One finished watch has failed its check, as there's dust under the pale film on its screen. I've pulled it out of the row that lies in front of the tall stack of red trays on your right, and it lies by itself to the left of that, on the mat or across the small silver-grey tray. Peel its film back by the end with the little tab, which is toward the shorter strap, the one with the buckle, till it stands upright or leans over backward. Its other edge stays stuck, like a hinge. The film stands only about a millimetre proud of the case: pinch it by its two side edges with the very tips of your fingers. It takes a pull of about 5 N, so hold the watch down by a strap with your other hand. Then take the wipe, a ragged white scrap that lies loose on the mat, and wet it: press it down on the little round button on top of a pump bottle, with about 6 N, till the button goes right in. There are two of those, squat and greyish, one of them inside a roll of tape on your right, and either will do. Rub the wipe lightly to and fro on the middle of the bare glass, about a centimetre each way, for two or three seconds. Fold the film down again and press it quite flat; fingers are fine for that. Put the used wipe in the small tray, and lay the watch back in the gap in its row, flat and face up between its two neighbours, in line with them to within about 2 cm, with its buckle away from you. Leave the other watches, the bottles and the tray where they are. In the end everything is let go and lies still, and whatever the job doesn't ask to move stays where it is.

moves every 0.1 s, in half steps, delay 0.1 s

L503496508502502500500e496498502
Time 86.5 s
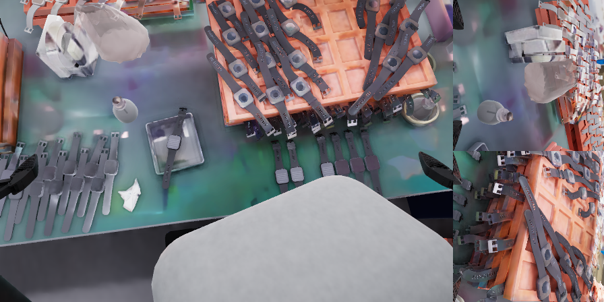C576 R612662299459558571587501550093e593644186 L388662294518558580598501478092e431652190

L513486527504506502500e483496506
L527474555505512507500e465490513
L545462577509520507500e450482521
L561458589509524509500e437476526
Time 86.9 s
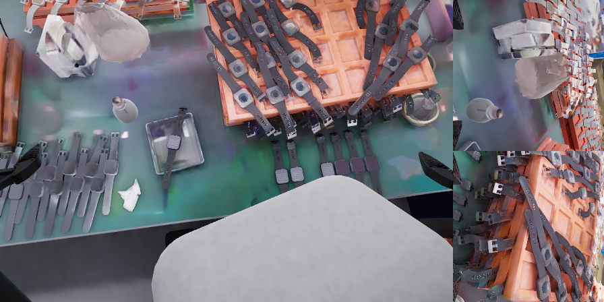C576 R612662299459558571587501550093e593644186 L392658302521555581596504472092e427651191

L575464592507526509500e427466529
L592472588503528508500e420458532
L597486574499528510500e420448534
L599504556493526511500e420440534
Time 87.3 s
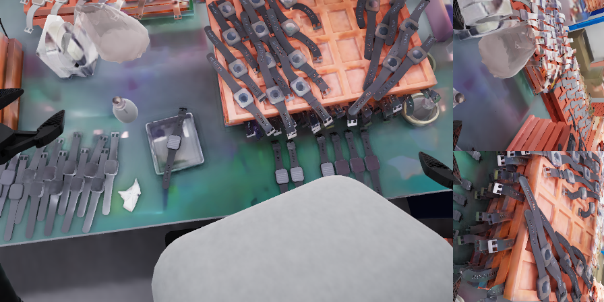C576 R612662299459558571587501550093e593644186 L412651322535553577588511453092e411642197

L591526537487524511500e424434533
L577542516483520512500e429428529
L557556496481512512500e438426522
L536566480477508514500e446426519
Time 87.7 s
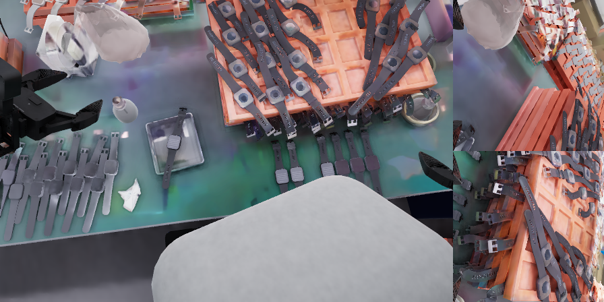C576 R612662299459558571587501550093e593644186 L427656327540561568580511442092e398630203

L515570469476504516500e454430517
L497562466479500514500e463436512
L490554463481500512500e471446509
L485540470485498511500e479458506
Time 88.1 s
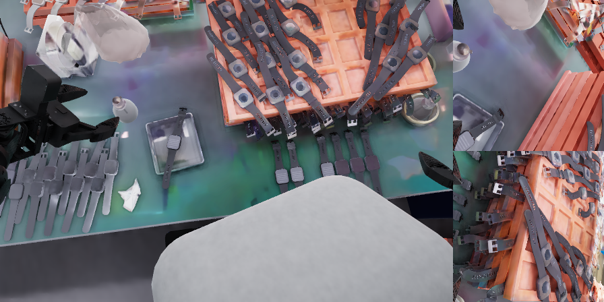C576 R612662299459558571587501550093e593644186 L430671320535576555578509438092e389617205

L488524481491498507500e489474505
L493510493e496490502
hold
hold
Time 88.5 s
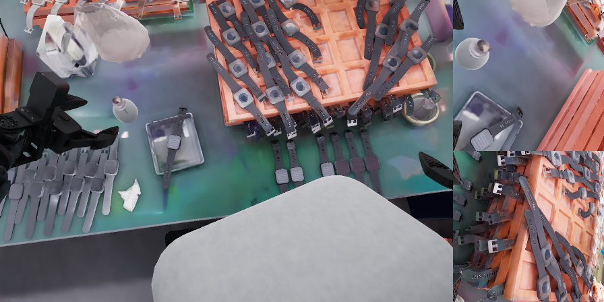C576 R612662299459558571587501550093e593644186 L429674317533579552578508439092e387613206

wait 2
L500500502e500500502
L508508505498496496500e501504506
L521516508497494490500e505512513
L533526509495490485500e508518517
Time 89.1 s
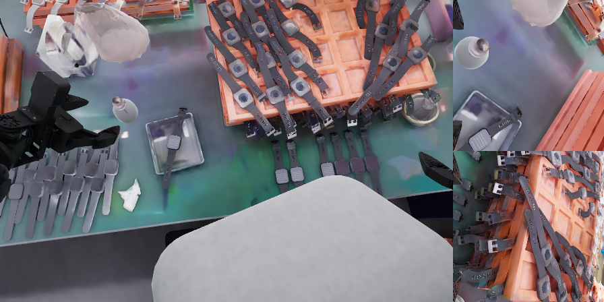C576 R612662299459558571587501550093e593644186 L430675318534578552580505440092e388614208

L543532512494488483500e512522523
L553538513490488483500e515524532
L563542514488486481500e516526540
L571544513486484482500e520526544
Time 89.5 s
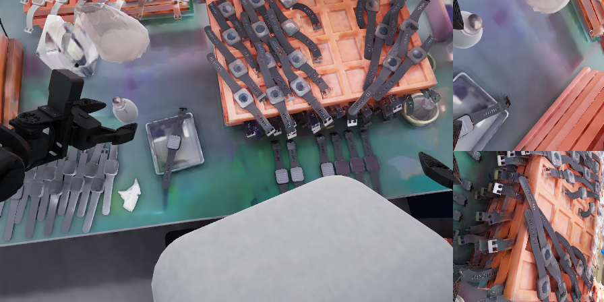C576 R612662299459558571587501550093e593644186 L439681320538577551585493448092e390617212

L577546510481484484500e521524552
L582546506479486486500e524520559
L580548500477488490500e526516563
L581546494475490493500e527510567
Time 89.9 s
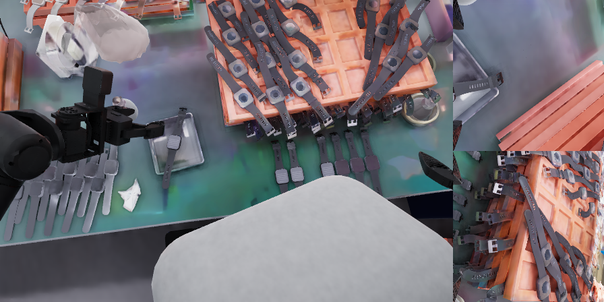C576 R612662299459558571587501550093e593644186 L454691322541579546589477461092e394622223

L573542489472492499500e529502573
L562540484471494505500e531496573
L548536481471496511500e531490573
L535532475470496517500e531484571
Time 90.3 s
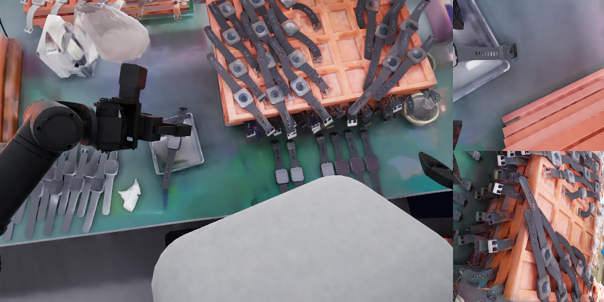C576 R612662299459558571587501550093e593644186 L469700317536589528592470474092e401621238

L517524476474498521500e529478567
L500520478476498524500e528472561
L486514480477498526500e526470557
L477506486481500526500e525468551
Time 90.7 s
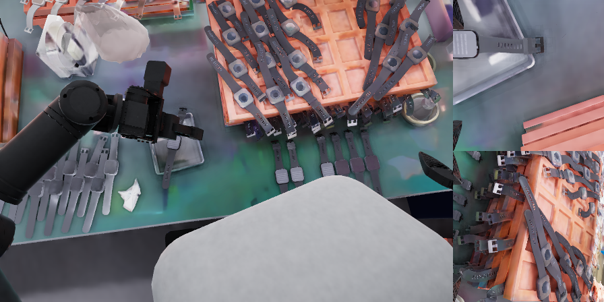C576 R612662299459558571587501550093e593644186 L470704312523596513596480481092e406617250

L471500489485500527500e522470542
L469498493487498525500e520472536
L472496495490500519500e517476528
L476494498492500515500e512482521
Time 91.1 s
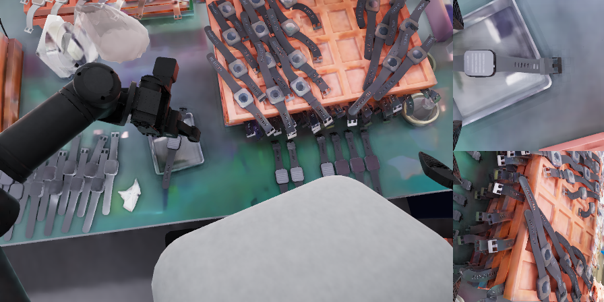C576 R612662299459558571587501550093e593644186 L465704310506600502598495484092e410612258

L486496499495500510500e509490513
L496498502e504496504
hold
hold
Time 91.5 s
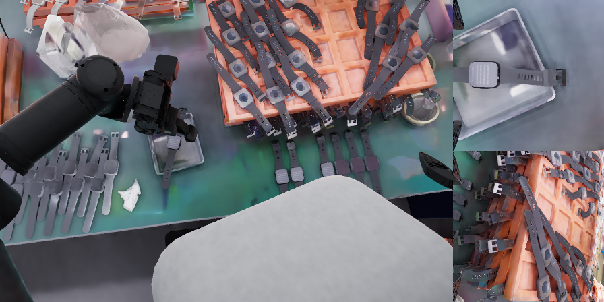C576 R612662299459558571587501550093e593644186 L462703310500600499599500484092e412610260

hold
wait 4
L500512500500500500469
L500524502500500500469
L502522498500500498473
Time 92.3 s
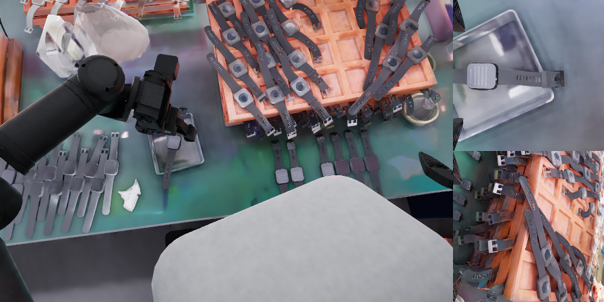C576 R612662299459558571587501550093e593644186 L462705311500600500599500484073e412610260

L502524496500500498482
L502528498500500500492
L502522498498500500495
L504522498498500498493
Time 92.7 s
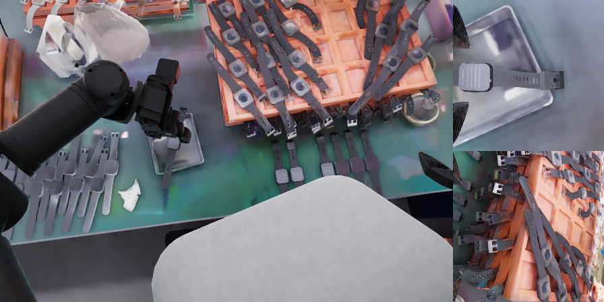C576 R612662299459558571587501550093e593644186 L462709311500600500599500483057e413612260

L500526500500500498494
L502524496
L502522496
L504522496
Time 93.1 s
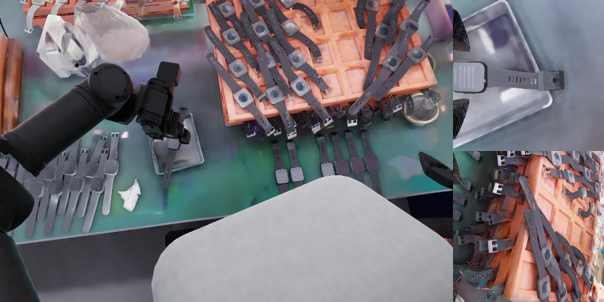C576 R612662299459558571587501550093e593644186 L461712311500600501599500483051e415613261

L502516496
L502508496498500500469
L502504496498500500469
L502502496498500500477
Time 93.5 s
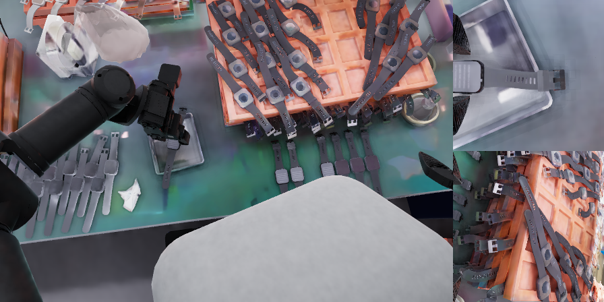C576 R612662299459558571587501550093e593644186 L462715311500600500599500483038e416614261

L502502498500500500484
L502502498500502500483
L500502496500502500484
L500490498
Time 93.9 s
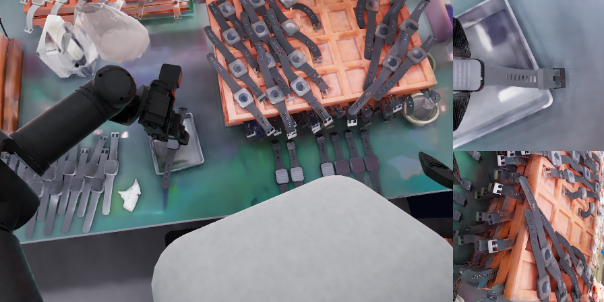C576 R612662299459558571587501550093e593644186 L462715311500600500599500483038e416614261

L500478498
L498482502
L497478506
L498472504
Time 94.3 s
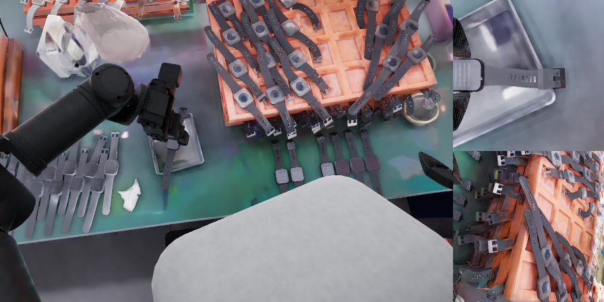C576 R612662299459558571587501550093e593644186 L462712310500600499598500483038e415613261

L499478506
L499478506
L498472504
L497480506
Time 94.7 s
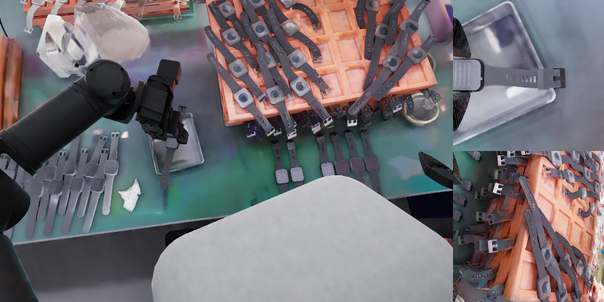C576 R612662299459558571587501550093e593644186 L462707310500600499599500483038e414612261

L498492504
L500496502
L500498504
L500498504
